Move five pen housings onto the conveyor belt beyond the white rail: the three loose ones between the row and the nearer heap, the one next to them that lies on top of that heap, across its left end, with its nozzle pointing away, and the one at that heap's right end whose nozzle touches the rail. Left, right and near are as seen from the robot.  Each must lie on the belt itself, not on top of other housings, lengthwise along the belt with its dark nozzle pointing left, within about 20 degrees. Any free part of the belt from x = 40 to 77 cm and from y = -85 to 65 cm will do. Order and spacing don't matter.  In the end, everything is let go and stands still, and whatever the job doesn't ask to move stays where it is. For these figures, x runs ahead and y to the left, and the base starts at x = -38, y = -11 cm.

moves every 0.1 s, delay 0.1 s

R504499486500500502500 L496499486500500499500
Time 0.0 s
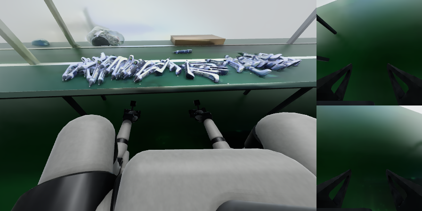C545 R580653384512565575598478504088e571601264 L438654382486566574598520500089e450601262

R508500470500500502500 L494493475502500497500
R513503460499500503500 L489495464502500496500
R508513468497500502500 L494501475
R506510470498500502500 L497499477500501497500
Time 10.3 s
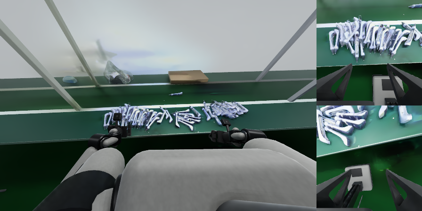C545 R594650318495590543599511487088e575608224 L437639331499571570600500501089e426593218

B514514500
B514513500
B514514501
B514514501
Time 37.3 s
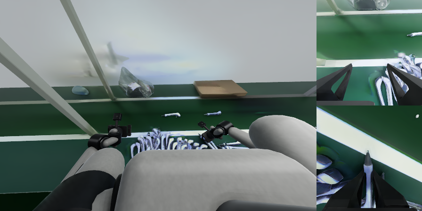C546 R588673325491598517588500547021e611577253 L440636330499571570600500501089e428590217

R500493500500500500506
R500487500
R500480501
R504476505
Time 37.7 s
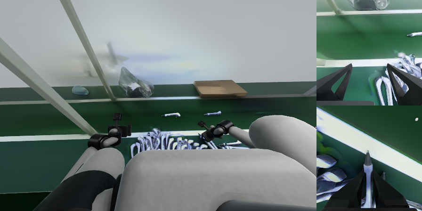C546 R587669326489598517588501547020e612575254 L440636330499571570600500501089e428590217

R504473513
R503470520
R502477520
R499488511
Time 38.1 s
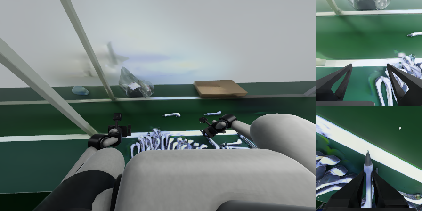C546 R589660332492598518588499547020e613572256 L440636330499571570600500501089e428590217

R497498500
R497501496
R497501496
R497501496
R497500497
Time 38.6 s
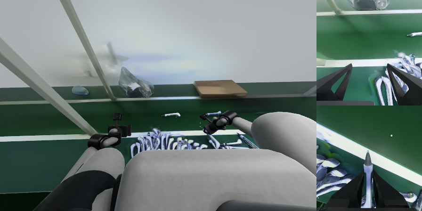C546 R589659333492598518588499547020e614571257 L440636330499571570600500501089e428590217

R498500498
hold
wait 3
R486499508501494500500
R473498515502488499500
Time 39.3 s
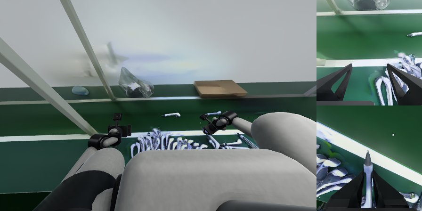C546 R588660332491598517588500548020e613572257 L440636330499571570600500501089e428590217

R472496519504487499500
R477491526506487498500
R476492527506486497500
R474494523505488498500
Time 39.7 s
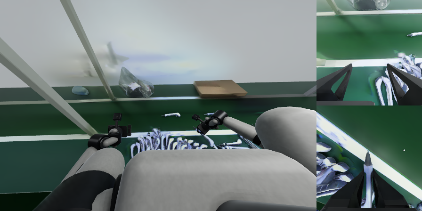C546 R575661336489598517576497565020e610573263 L440636330499571570600500501089e428590217

R472493524505487499500
R474494525505486498500
R475493524505487498500
R474492526505487498500
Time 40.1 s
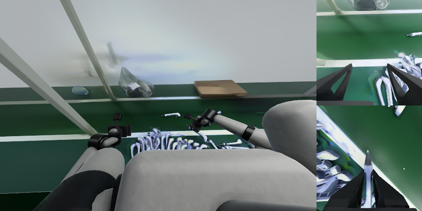C546 R564661341487597518564495576020e606574269 L440636330499571570600500501089e428590217

R473493526505486498500
R474492524505487499500
R473492524505487499500
R473494524505486498500
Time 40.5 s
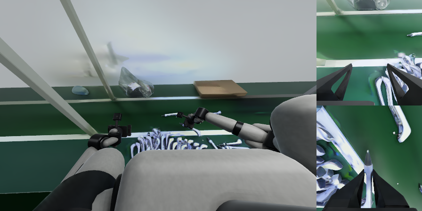C546 R553660348484597519549491586020e601574276 L440636330499571570600500501089e428590217

R473494522505487498500
R471492524505487499500
R472493525505486498500
R474493522505487498500
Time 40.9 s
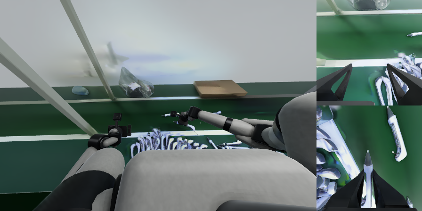C546 R542660354483596520533486594020e594573283 L440636330499571570600500501089e428590217

R471493522505486499500
R470495524505485498500
R474496522504487498500
R472500522504486499500
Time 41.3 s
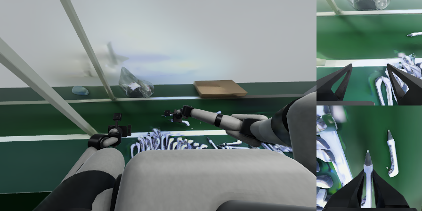C546 R531660361480596521514482597020e587573289 L440636330499571570600500501089e428590217

R475506523505486498500
R480507518504488498500
R483508513503491499500
R491510513503493499500
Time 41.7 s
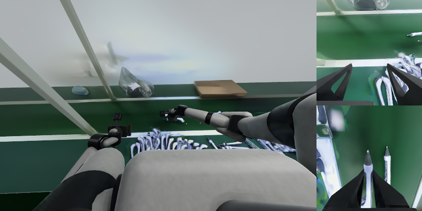C546 R522664367478595521497478598020e578574293 L440636330499571570600500501089e428590217

R495511512502495499500
R498505509501497500500
R497505505
R499507504
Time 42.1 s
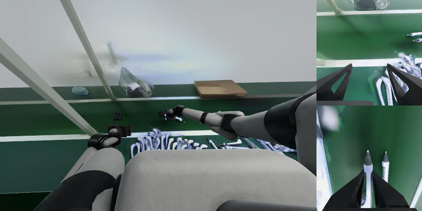C546 R519668370478595521491477597020e573575295 L440636330499571570600500501089e428590217

R500507505
R501506504
R500505505
R500505505
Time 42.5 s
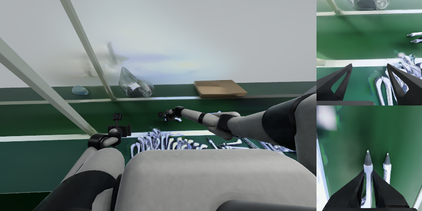C546 R519671370478595520491478597020e570577296 L440636330499571570600500501089e428590217

R500505505
R500502504502500500516
R501499504502500500516
R501498504502500500513
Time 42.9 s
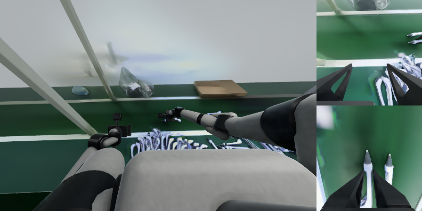C546 R519673371478595520491478597033e568577296 L440636330499571570600500501089e428590217

R502498504
R501497504
R502498504
R503498503
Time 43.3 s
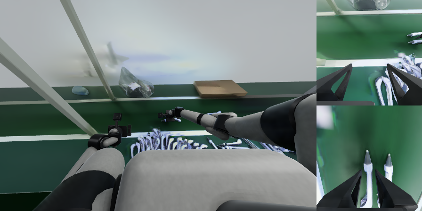C546 R519673371478595520491477597034e568577296 L440636330499571570600500501089e428590217

R501498502
hold
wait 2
R501492499
R501485497
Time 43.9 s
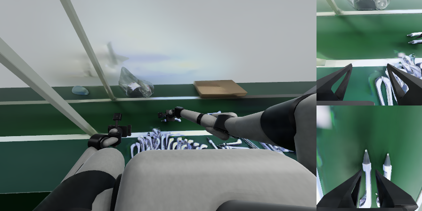C546 R519672372477595522491476597034e570577296 L440636330499571570600500501089e428590217

R505476491499504500500
R510469489498508500500
R520471485498511500500
R528478481497513500500
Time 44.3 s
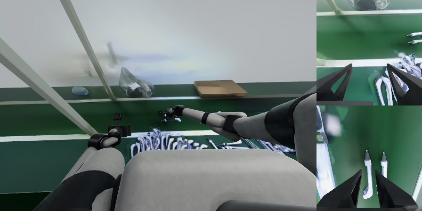C546 R520661368477595523499476597034e578575293 L440636330499571570600500501089e428590217

R529487479497512500500
R531494479497512500500
R531499476497513501500
R531503475496513501500
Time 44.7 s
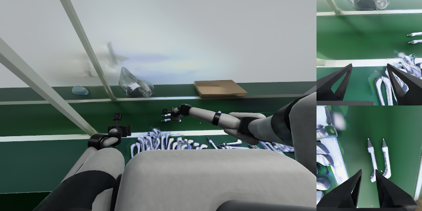C546 R529656362480595524513478597034e588573289 L440636330499571570600500501089e428590217

R534503476496514501500
R533502476497514501500
R531503476497513501500
R531504474496513501500
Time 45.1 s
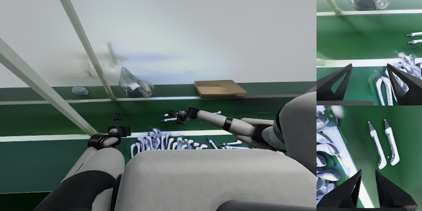C546 R541657354483595525531481593034e596573281 L440636330499571570600500501089e428590217

R532502474496514502500
R531502475496513501500
R532504473496513501500
R530504472496513502500
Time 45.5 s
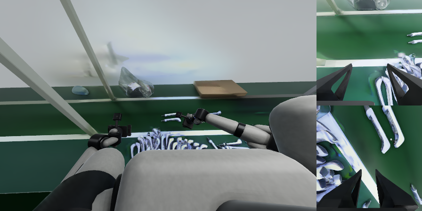C546 R554656345485595526550485585034e604573271 L440636330499571570600500501089e428590217

R530504473496512501500
R530504473496512500500
R530502472496513501500
R529503473496513501500
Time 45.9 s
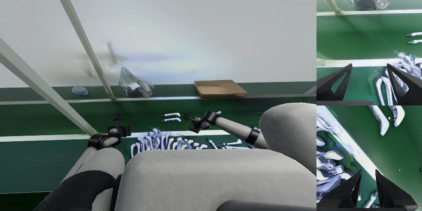C546 R565656337487596526565488575034e610573263 L440636330499571570600500501089e428590217

R530504472495513501500
R528504471495513502500
R528503473496512501500
R528503472496512502500
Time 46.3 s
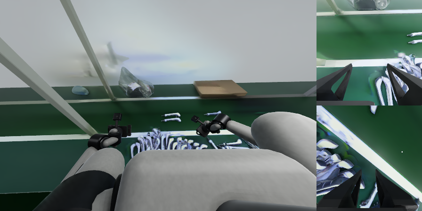C546 R576657330490596524576491564034e614570255 L440636330499571570600500501089e428590217

R527503471496512503500e514474488
R529503474497511501500
R530503475497512500500
R530503475496513501500
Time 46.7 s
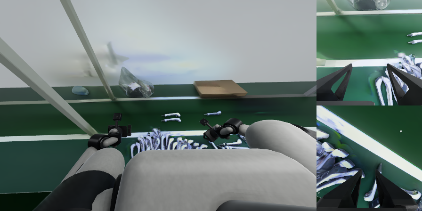C546 R588657320491597524587496549034e619560251 L440636330499571570600500501089e428590217

R528503476496512501500
R520503484497507500500
R516503487498505500500
R512503488498505501500
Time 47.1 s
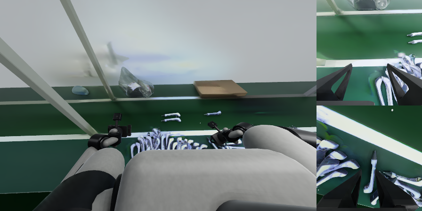C546 R596658316493597523592498539034e622551252 L440636330499571570600500501089e428590217

R515504484497505500500
R512503488498504500500
R509502490499503500500
R507502492499503501500
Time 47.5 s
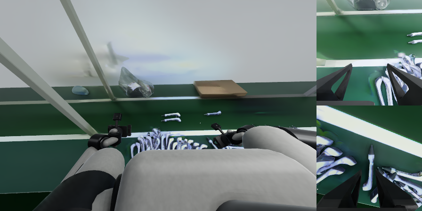C546 R600659312494597522594499534034e622547253 L440636330499571570600500501089e428590217

R507502492498503501500
R507502493498503501500
R505502492499503501500
R503502492499502501500
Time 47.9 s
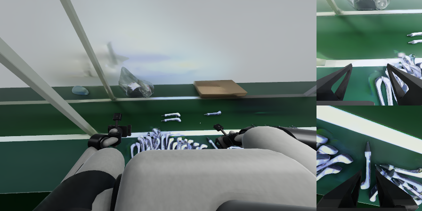C546 R603660310495597522595498531034e622545254 L440636330499571570600500501089e428590217

R502501494
R501501496
R500500497
R499500497
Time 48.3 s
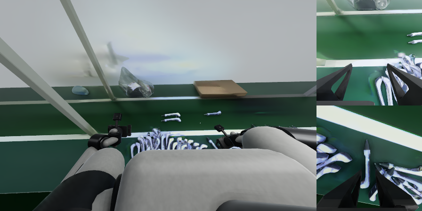C546 R604660309495597522595498530034e622544254 L440636330499571570600500501089e428590217

R499500497
R498501497
R499500497
R499500497
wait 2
